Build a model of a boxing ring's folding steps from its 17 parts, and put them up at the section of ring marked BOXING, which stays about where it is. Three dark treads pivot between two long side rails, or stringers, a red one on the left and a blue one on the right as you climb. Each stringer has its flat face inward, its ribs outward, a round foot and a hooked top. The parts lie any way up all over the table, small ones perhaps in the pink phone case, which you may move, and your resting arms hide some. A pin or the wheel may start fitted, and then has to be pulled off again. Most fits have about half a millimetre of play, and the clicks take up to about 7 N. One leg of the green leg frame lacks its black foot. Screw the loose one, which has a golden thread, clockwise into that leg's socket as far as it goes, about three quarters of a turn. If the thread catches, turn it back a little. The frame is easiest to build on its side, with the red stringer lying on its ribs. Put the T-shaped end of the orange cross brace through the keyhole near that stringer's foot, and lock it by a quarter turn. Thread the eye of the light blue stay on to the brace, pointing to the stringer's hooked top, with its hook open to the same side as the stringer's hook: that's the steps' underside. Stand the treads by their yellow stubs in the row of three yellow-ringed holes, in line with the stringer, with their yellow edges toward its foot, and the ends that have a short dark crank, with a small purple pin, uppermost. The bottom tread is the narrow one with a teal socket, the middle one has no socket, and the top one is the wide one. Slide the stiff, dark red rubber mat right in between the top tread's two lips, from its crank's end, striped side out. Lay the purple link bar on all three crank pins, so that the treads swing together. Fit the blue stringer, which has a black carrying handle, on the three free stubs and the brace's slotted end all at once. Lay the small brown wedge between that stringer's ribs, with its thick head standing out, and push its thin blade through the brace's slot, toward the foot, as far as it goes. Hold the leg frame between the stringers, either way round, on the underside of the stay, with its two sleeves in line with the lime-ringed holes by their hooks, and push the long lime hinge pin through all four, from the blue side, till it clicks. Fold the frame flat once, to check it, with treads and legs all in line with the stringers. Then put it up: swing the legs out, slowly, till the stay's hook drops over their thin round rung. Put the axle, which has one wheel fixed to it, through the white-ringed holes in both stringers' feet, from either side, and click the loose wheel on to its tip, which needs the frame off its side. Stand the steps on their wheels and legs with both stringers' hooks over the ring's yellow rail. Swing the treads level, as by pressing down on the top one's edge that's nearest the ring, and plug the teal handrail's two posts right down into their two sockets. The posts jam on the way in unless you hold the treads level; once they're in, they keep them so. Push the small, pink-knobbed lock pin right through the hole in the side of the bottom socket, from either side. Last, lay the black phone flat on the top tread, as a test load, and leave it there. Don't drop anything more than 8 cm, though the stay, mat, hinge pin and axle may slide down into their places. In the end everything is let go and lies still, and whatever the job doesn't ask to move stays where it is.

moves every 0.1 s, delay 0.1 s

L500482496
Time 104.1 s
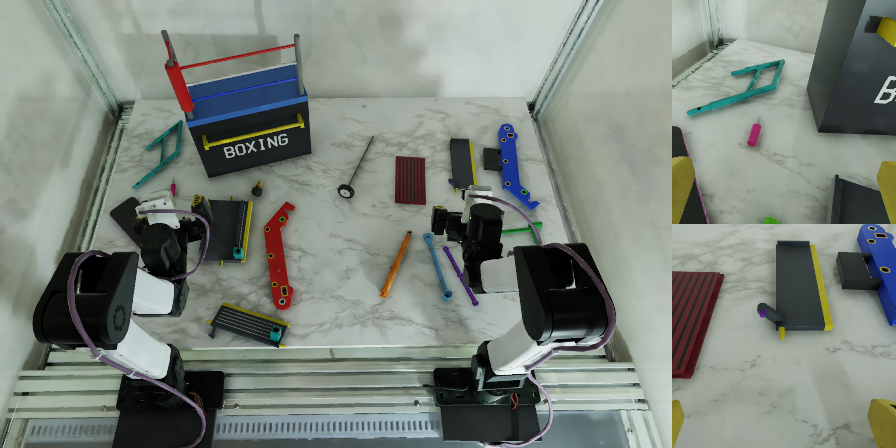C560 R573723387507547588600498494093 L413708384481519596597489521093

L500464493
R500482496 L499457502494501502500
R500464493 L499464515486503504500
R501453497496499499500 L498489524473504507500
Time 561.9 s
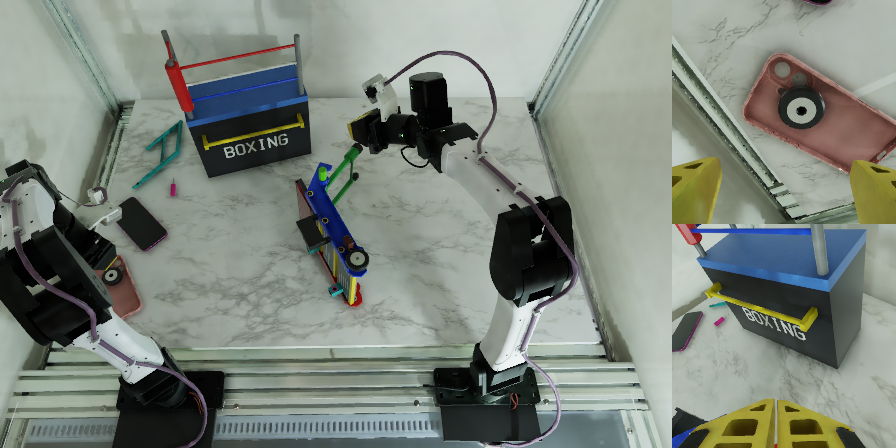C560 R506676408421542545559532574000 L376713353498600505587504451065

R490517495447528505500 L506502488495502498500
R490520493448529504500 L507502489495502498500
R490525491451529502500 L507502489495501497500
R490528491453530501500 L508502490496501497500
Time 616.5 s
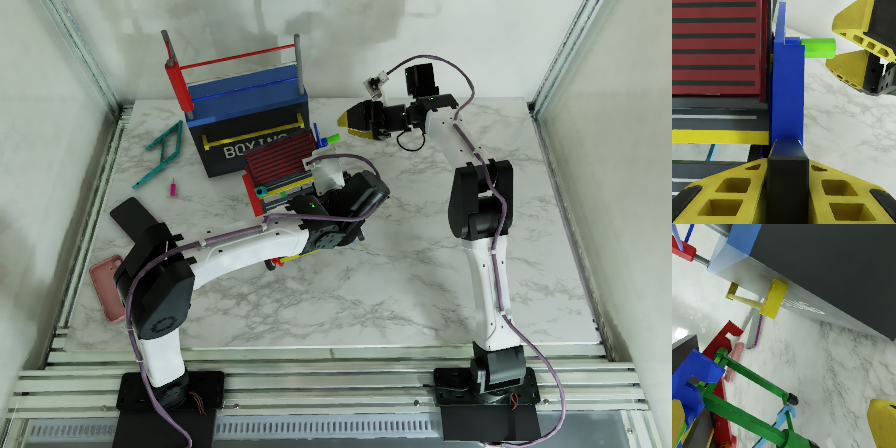C560 R504697425404528505527582551092 L499687384492547588594475521014

R496505499 L464517494496492528490
L465515494496493527490
L465514494496493527490
L465514494497493527490
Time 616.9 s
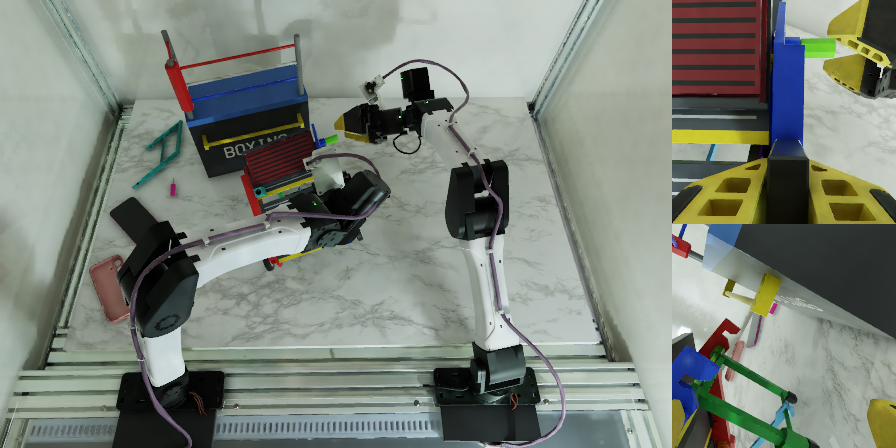C560 R502699425404528504526583550092 L498688385490547588595477523014

R501502499 L467513494497494526490
R501502499 L469511493497495524490
L473508493497496521490
L477507493497496517490
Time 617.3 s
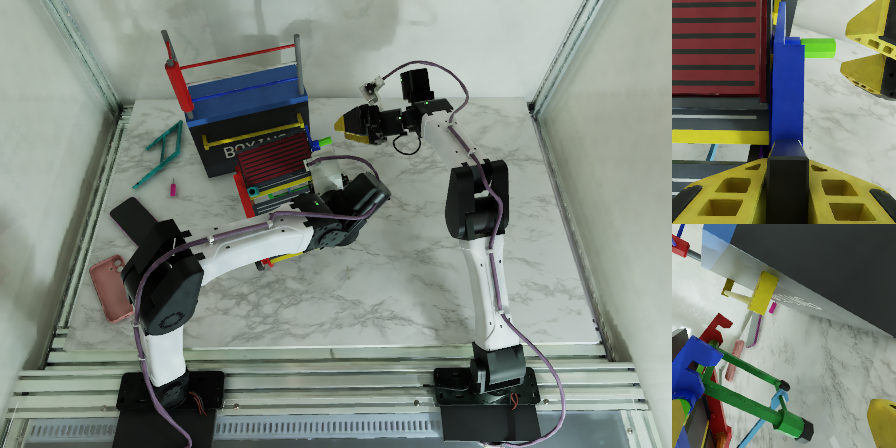C560 R502700424404528503526583550092 L495689385484546587596486526014

R501498500 L481507493497497514490
R501498500 L485507494497498511490
R501498500 L490506495497499508490
R501498500 L493506496497499506490
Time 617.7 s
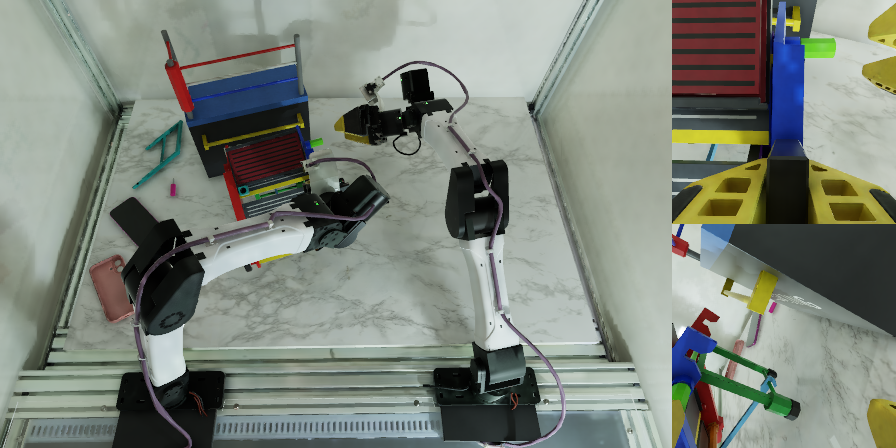C560 R502700424404528503526583550092 L491689384477545586596495528014

R501498500 L495505497498500504490
R501498500 L498504498
R501498500 L499502499
hold
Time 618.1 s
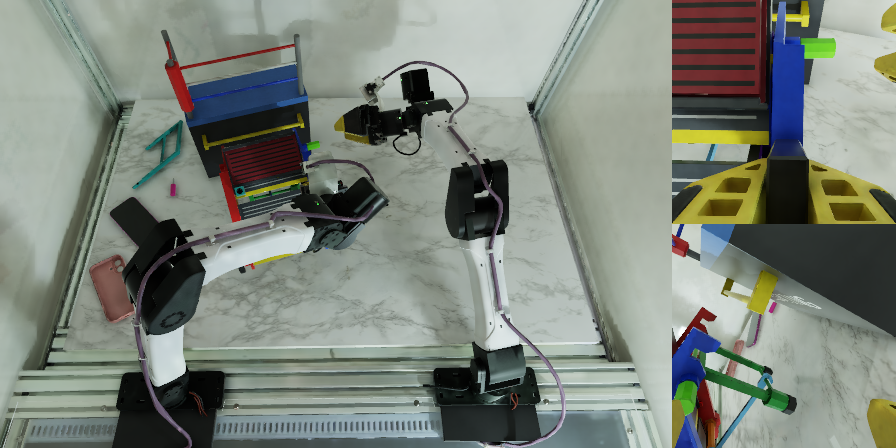C560 R502700424404528503526583550092 L490691383475545586596499528014

hold
hold
hold
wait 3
L501498500
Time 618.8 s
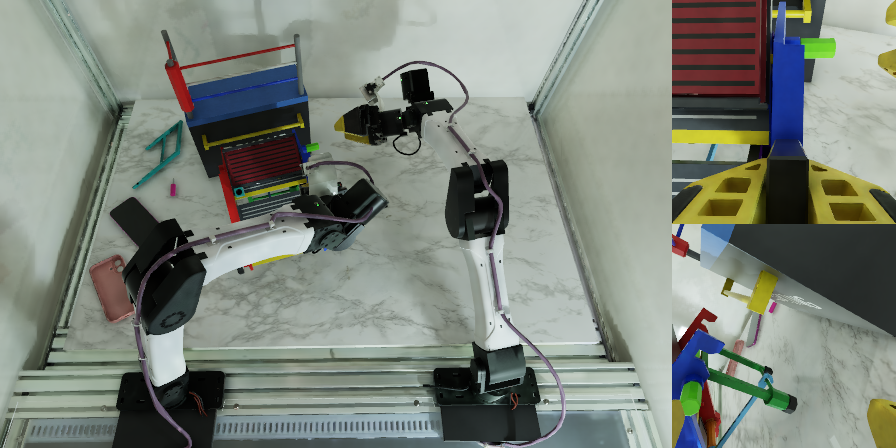C560 R502700424404528503526583550092 L489691383475546585596501528014

L501497500
L505489509509499497490
L508481519518498496490
L507482521520498497490
L505485521519497498490
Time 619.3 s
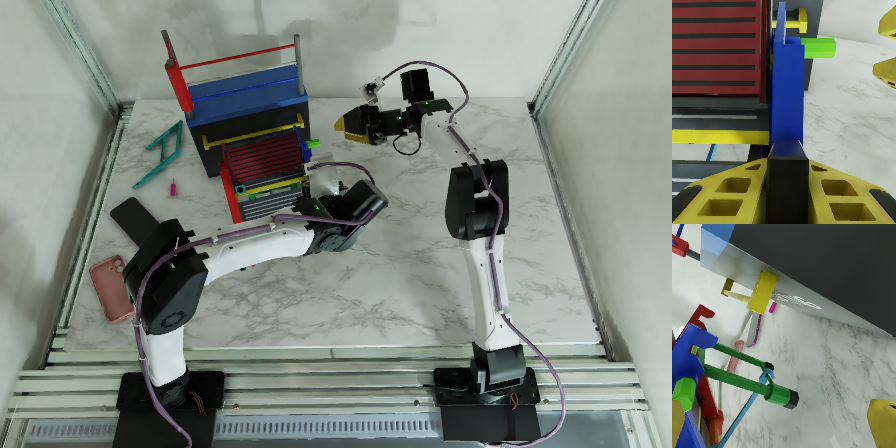C560 R502700424404528503526583550092 L490691385475540588596499528014

L503490519516498499490
L503495517514498499490
L500509515509500501490
L498519514504500503490
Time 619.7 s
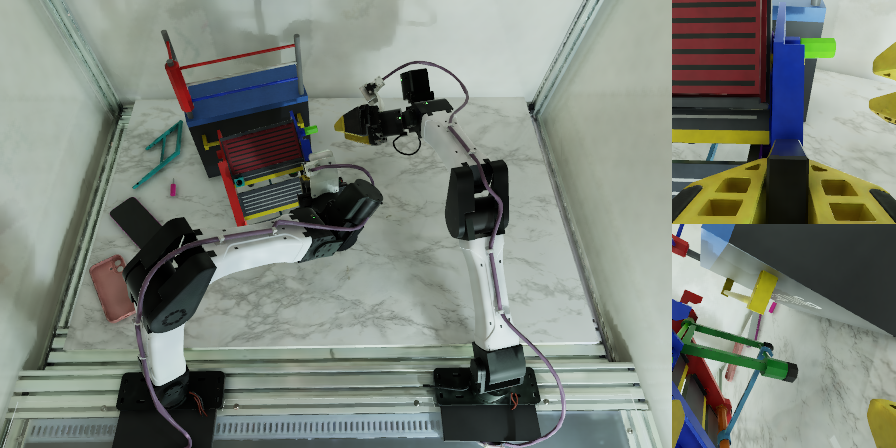C560 R502700424404528503526583550092 L489689389472526592595498530014

L499517515
L501511516
L504503516502503497490
L506500516502503496490
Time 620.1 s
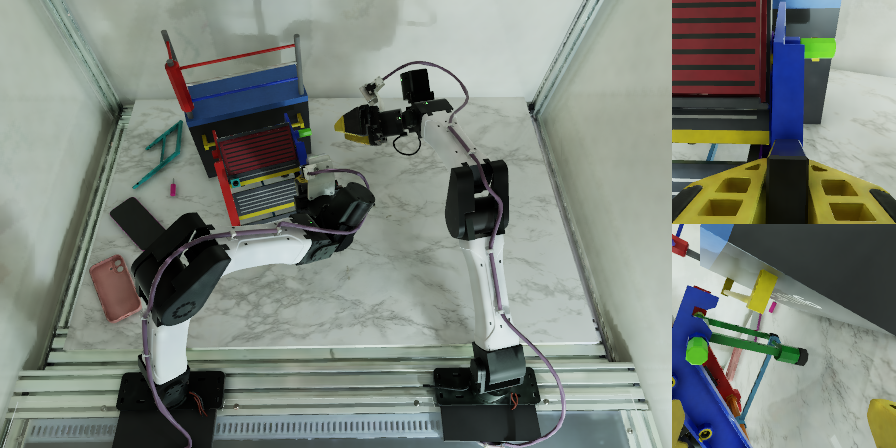C560 R502700424404528503526583549092 L485695393468524592595503532014

L505503516501503496490
L503507516500502496490
L506505513500503496490
L510502510500504495490
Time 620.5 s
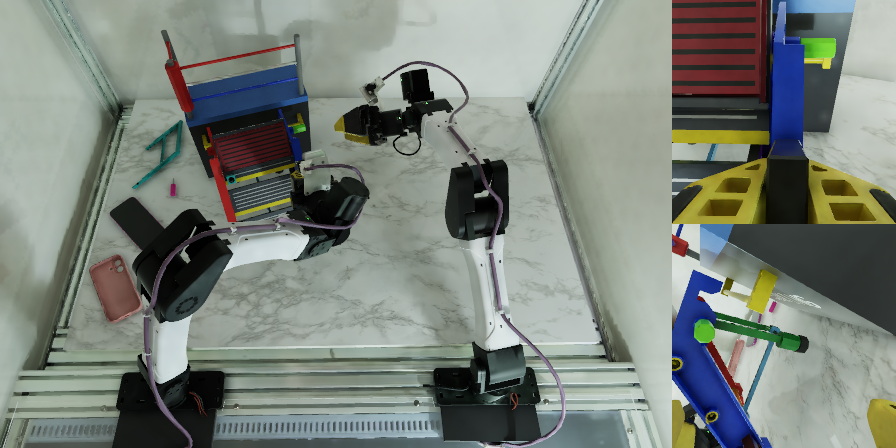C560 R502700424404528503526583549092 L483696396465523591594504535014

L513500507501505494490
L515499506501506494490
L515499506501506494490
L515499506501506494490
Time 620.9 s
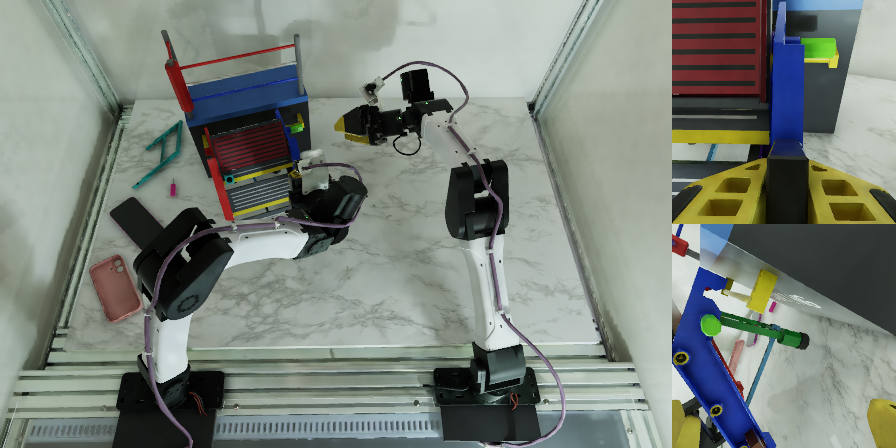C560 R502700424404528503526583549092 L482696396464523591593505536014

L514500506500505495490
L512501505500505496490
L510499504500504497490
L507495503501502497490
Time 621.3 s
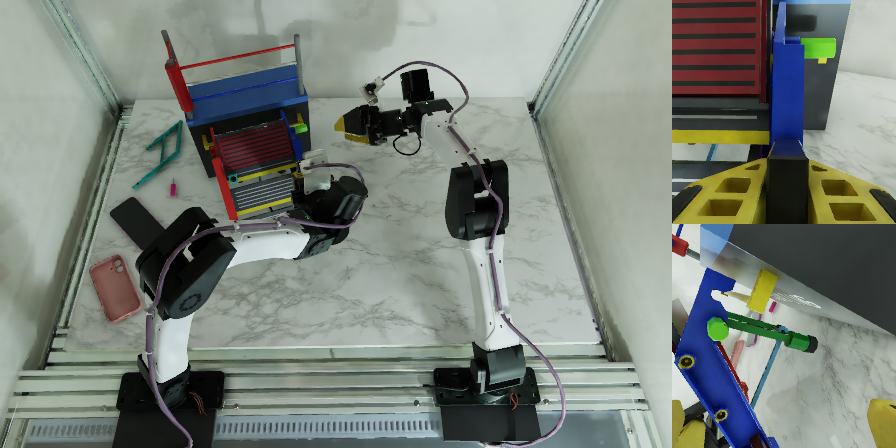C560 R502700424404528503526583549092 L484698397468524592595503532014

L504493502502501497490
L502493501
L501495501
L500496500
